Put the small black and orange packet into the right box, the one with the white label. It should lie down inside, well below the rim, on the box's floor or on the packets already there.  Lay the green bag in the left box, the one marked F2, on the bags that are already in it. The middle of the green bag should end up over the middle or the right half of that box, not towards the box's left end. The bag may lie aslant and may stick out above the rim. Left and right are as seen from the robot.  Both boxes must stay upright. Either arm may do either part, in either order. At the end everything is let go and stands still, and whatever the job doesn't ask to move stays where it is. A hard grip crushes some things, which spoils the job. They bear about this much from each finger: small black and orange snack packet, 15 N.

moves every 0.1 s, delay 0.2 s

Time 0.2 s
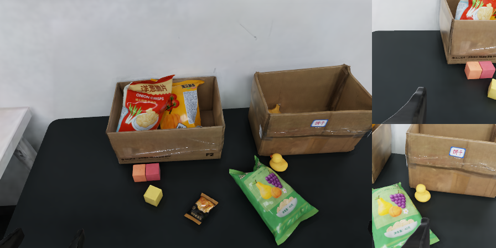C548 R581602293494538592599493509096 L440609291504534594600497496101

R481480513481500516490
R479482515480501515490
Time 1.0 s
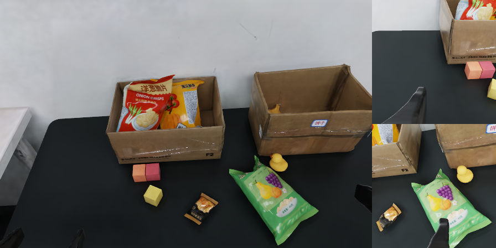C548 R570592302480566572597525503067 L440609291504533594600497496101

R466501527480508506493
R474503520484506503500
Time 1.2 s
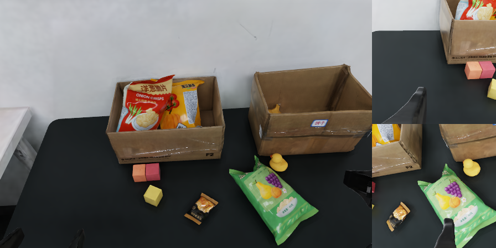C548 R564591307479573565595531497060 L440609291504533594600497496101

R473507519486507502500
R470510519486507500500
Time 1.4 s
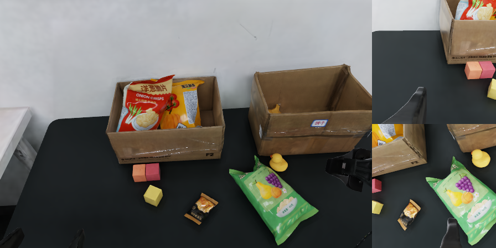C548 R559592311479579558594533489058 L440609291504533594600497496101

R468510519486508501500
R468514518487508499500
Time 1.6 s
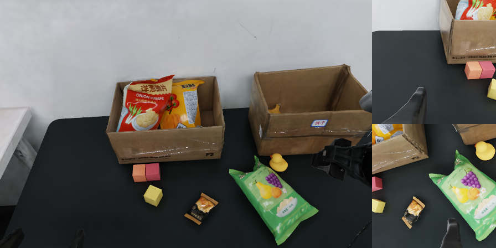C548 R554593314480583553593533484057 L440609291504533594600497496101

R467517517487508498500
R465519516488509497500
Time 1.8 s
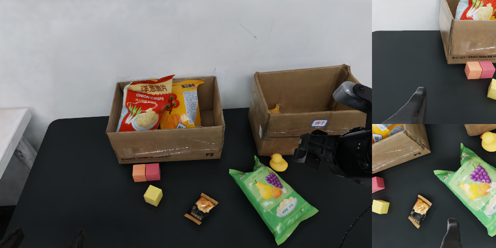C548 R549596317482587546592531478057 L440609291504533594600497496101

R477514511491507498500
R477516509492507497500
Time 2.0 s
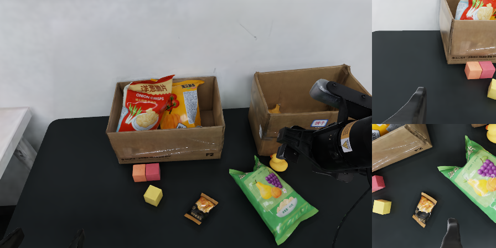C548 R543599320485590541591529471057 L440609291504533594600497496101

R474519509492507496500
R468524509491508495500
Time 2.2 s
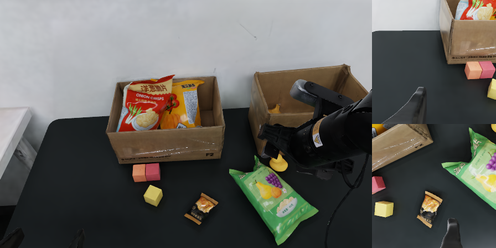C548 R540601322487592537590527467057 L440609291504533594600497496101

R478518506494506496500
R479520504495506495500
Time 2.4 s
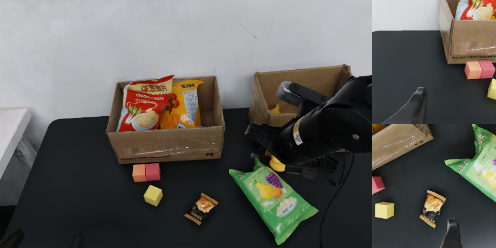C548 R534605323490594533589523462057 L440609291504533594600497496101

R476523504495507495500
R471528504494508494500
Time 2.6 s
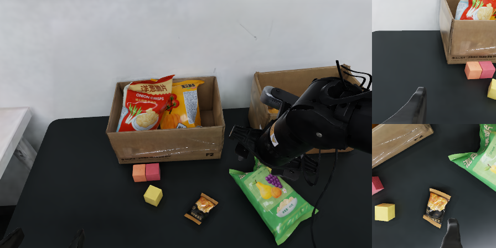C548 R531608324492595531589521459057 L440609291504533594600497496101

R480521503495506495500
R481522501496507495500
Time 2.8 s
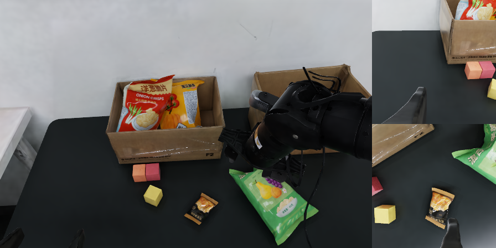C548 R525613325495596528587518454057 L440609291504533594600497496101

R479525499496507494500
R474530498496508493500
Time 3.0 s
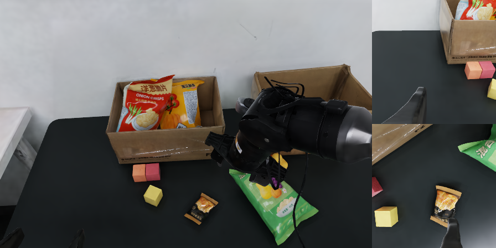C548 R522616325498597526586515451057 L440609291504533594600497496101

R482523498497506494500
R484524497497506494500
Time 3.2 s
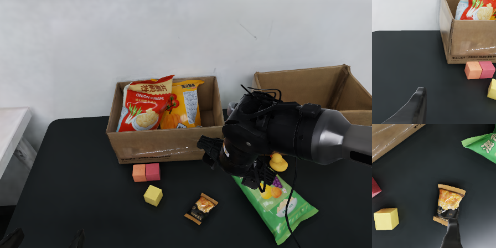C548 R517621325501597524584512448057 L440609291504533594600497496101

R482527496498507493500
R479531495498508493500
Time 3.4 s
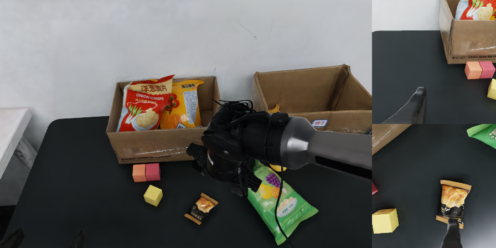C548 R515625324504597522583509445057 L440609291504533594600497496101

R485525494498506493500
R489521495499505494500
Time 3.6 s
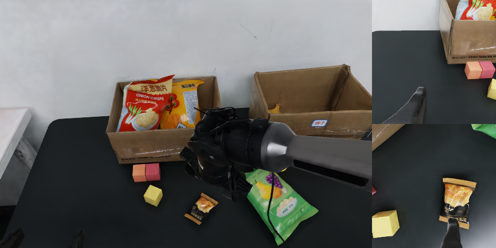C548 R511630323508598520581506442057 L440609291504533594600497496101

R492518495500505494500
R493517496500504495500
